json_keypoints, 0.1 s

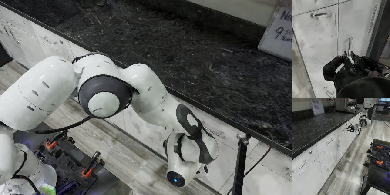R 576 -448 -116, 89 -5 -45, 45 1 89, 22. Camera 0 -492 790, 53 35 -77, 56 -83 0
{"arm": {"points": [468.9, -442.1, -62.3, 566.4, -448.5, -134.9, 585.3, -447.9, -97.8]}}

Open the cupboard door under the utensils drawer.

{"arm": {"points": [454.8, -414.2, -58.6, 550.6, -418.7, -133.8, 570.3, -408.9, -97.4]}}
